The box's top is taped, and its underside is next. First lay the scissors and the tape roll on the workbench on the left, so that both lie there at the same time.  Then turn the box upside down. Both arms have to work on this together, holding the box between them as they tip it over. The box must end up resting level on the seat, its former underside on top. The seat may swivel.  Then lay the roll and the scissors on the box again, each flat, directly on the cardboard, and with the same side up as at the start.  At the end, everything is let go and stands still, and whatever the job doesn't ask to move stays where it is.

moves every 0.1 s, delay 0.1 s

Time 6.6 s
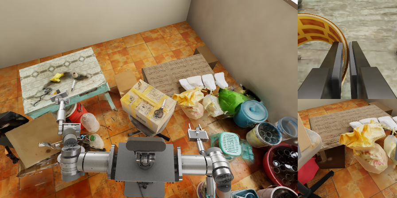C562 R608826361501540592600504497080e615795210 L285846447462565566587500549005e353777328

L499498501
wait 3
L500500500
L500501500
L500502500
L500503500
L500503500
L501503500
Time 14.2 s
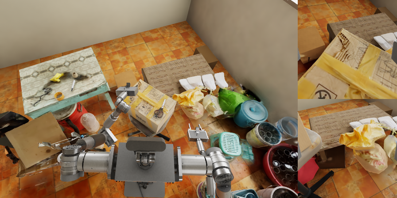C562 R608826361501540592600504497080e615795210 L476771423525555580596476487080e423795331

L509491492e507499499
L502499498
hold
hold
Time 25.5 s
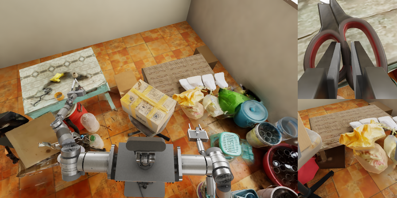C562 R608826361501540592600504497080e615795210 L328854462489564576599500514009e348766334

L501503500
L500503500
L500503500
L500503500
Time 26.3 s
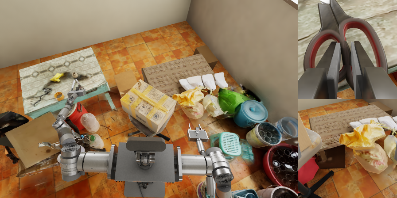C562 R608826361501540592600504497080e615795210 L328855463489564576599500514009e350768335

L501503500
L501503500
L501504500
L501504500
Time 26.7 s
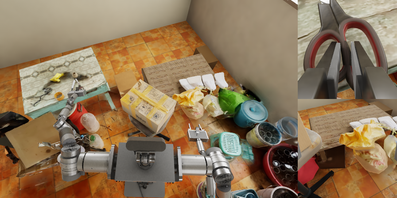C562 R608826361501540592600504497080e615795210 L328856463489564576599500514009e352769335

L501503500
L501503500
L500503500
L500503500
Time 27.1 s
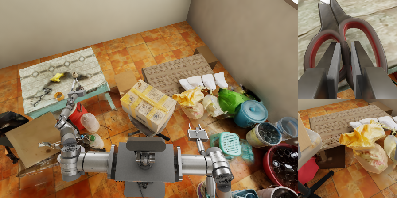C562 R608826361501540592600504497080e615795210 L328857463489564576599500514009e353770336

L501503500
L501503500
L501503500
L501503500
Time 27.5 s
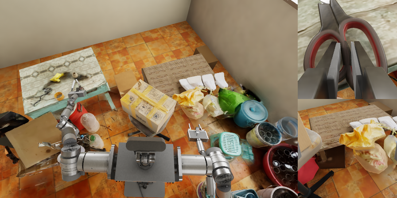C562 R608826361501540592600504497080e615795210 L328858463489564576599500514009e355771336

L501503499
L501503500
L501504500
L501503500
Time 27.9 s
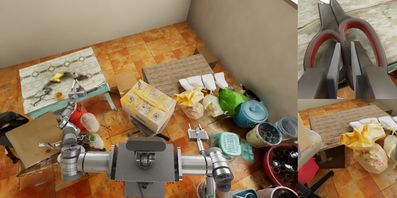C562 R608826361501540592600504497080e615795210 L328859463489564576599501514009e356772336

L500500500
L500500500
hold
hold
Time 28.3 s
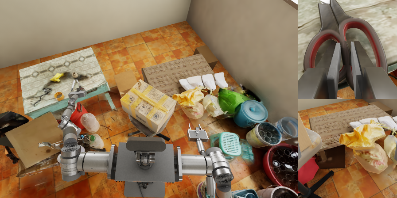C562 R608826361501540592600504497080e615795210 L328859463489564576599500514009e357772337

L500501500500500500514
L500501500500500500513
L500500500500500500506
hold
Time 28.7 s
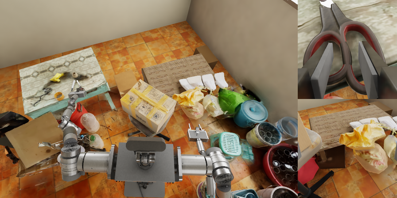C562 R608826361501540592600504497080e615795210 L328860463489564576599500514021e356772337

hold
hold
L500488500
L500475500
L505462494499505502540
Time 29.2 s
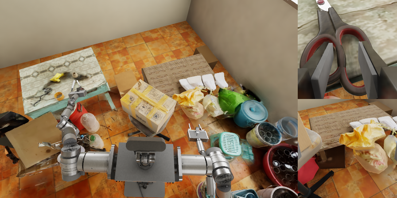C562 R608826361501540592600504497080e615795210 L329856462490565576599498515021e350766335

L513453490499509502540
L519451487500513503539
L524453487501514502519
L530457486500515501506
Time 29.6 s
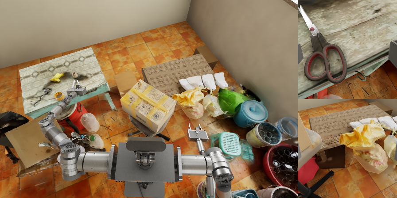C562 R608826361501540592600504497080e615795210 L339837458501564576600499499079e335749330

L532459486500515501500
L517475493501509501500
L502491498
hold
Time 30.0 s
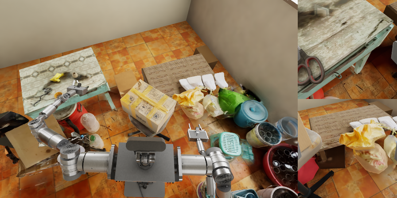C562 R608826361501540592600504497080e615795210 L348825456512564576599500485079e329742326

hold
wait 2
L501498502500499499500e501499501
L503492509503498498500e502501503
L507483519506496496500e504505504
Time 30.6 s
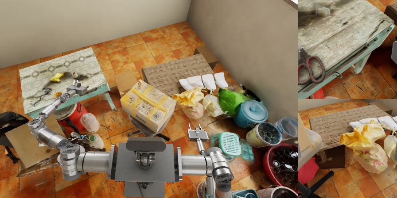C562 R608826361501540592600504497080e615795210 L348825457511563577599499486079e329742326

L509475526509494493500e506508506
L510466533511492491500e508511507
L507462536512488488500e510512509
L504458538513487487500e513516510
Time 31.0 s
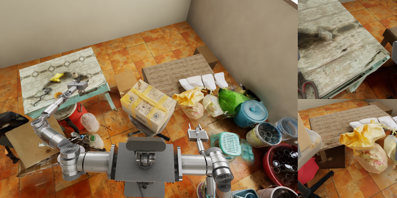C562 R608826361501540592600504497080e615795210 L351813469508549587599488498079e332746328

L498458536513484485500e515520509
L492464530512481482500e517522509
L487473524510479480500e519522510
L480483517507477479500e521522511
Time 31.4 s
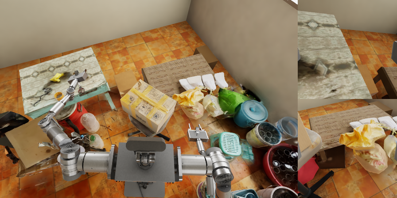C562 R608826361501540592600504497080e615795210 L346795483492533594590462521079e339753333

L480497508503476478500e523522511
L482514499499476476500e524523510
L488532491495477474500e526524509
L498549482491478472500e528524509
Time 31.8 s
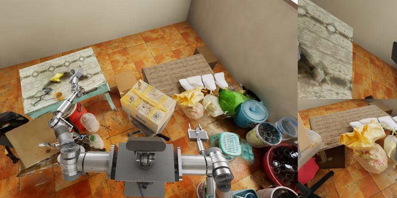C562 R608826361501540592600504497080e615795210 L335800482470541586559437550079e348762336

L514561474487480471500e530524508
L531570468483483470500e531524507
L550574463481487468500e532523506
L569571458480491467500e532522504
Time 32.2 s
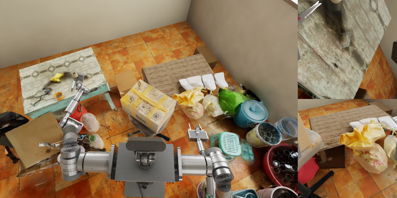C562 R608826361501540592600504497080e615795210 L345828468475573564514437577079e360772339

L584564455479495467500e532521503
L596552453479500467500e532519502
L603538453481503467500e531518501
L604524454483505468500e530516500
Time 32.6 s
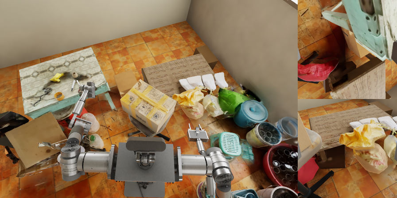C562 R608826361501540592600504497080e615795210 L382851447514592536488466593079e373779340

L601510456485507470500e529514499
L594498459487508472500e527512499
L584490463489508474500e525510499
L572484468492508476500e522509499
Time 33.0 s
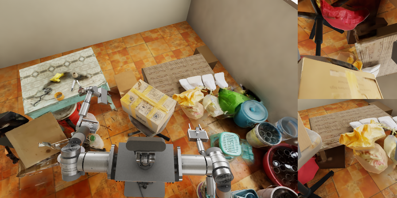C562 R608826361501540592600504497080e615795210 L421852428554583513491491599079e383784339

L560481473494507480500e519508498
L546482479496505484500e515506498
L532486485497504488500e511504499
L518492491498503493500e506501500
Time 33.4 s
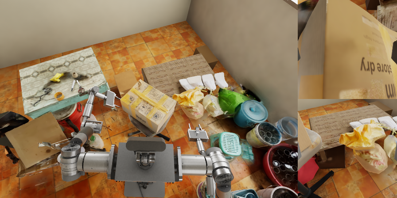C562 R608826361501540592600504497080e615795210 L440845418573568502498499600079e389787338

L507496498e502500500
hold
hold
hold
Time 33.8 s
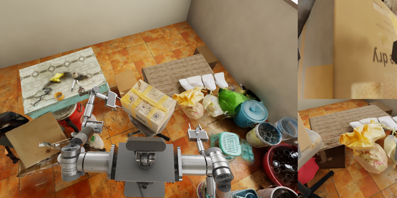C562 R608826361501540592600504497080e616796212 L442845417574567500500501600079e390787338

hold
R499504503499500503500e501503504
R495515511496501510500e505511517
R490528523492502518500e509522534
R485534535488503525500e513529552
R481533544485504529500e516531567
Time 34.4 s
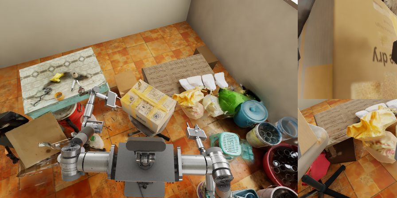C562 R604838368492551586595530491080e619802224 L442845417574567500500501600079e390787338

R478527549482504531500e519528578
R478518551480504531500e520522585
R481505551480504529500e520514587
R484493547480504527500e519505584
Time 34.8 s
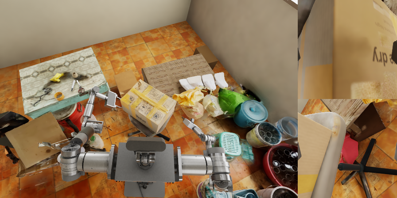C562 R594848386469566569570565470080e627811254 L442845417574567500500501600079e390787338

R489483540481504523500e518497577
R494478533483503517500e515492565
R497478525487502512500e512491550
R499483516493501507500e507493530
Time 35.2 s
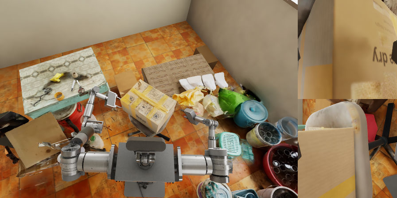C562 R590842398452570553548571449080e633810278 L442845417574567500500501600079e390787338

R501492507498500502500e503497511
R501498503
hold
hold
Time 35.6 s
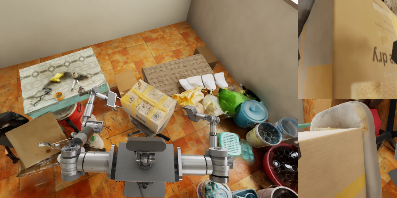C562 R590840400451570551547571448080e634809284 L442845417574567500500501600079e390787338

hold
R500501501499501501500e499500501
R502505505496502502500e498500507
R503510510493504504500e496498516
R503513516490505506500e494497524
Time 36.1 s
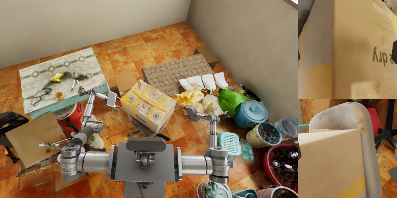C562 R592843401450572549543570443080e633808288 L442845417574567500500501600079e390787338

R501516518486506508500e491495532
R499515520484507510500e490492538
R495513520482507511500e489489541
R491511519480507511500e488485545
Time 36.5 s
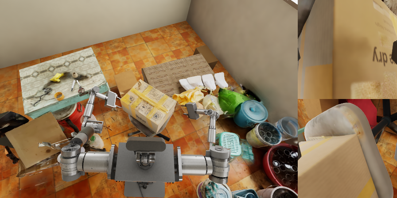C562 R592850408444574536528558424080e630805301 L442845417574567500500501600079e390787338

R486506517479507511500e487482546
R481501514479506512500e487479546
R477496511479504512500e486476545
R476491507479503511500e487474542
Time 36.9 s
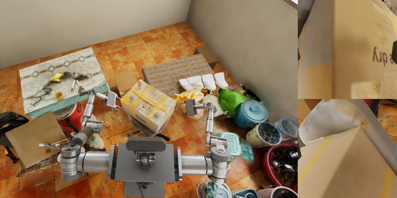C562 R585853412433572518512534407080e625797319 L442845417574567500500501600079e390787338

R475486505481503510500e488474538
R476484502483502509500e489475533
R478484500484501508500e490476529
R481484499487501506500e492478524
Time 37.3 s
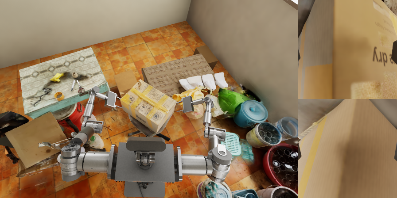C562 R576848412424565502506509401080e621788332 L442845417574567500500501600079e390787338

R486486499491500504500e494484516
R491492499495500503500e496489510
R496496501e498495505
R499499501
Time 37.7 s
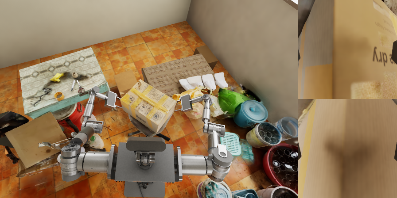C562 R572845412421562496505501400080e620783337 L442845417574567500500501600079e390787338

R499500500
hold
hold
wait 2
R497500499500500499490 L504500500500500500490
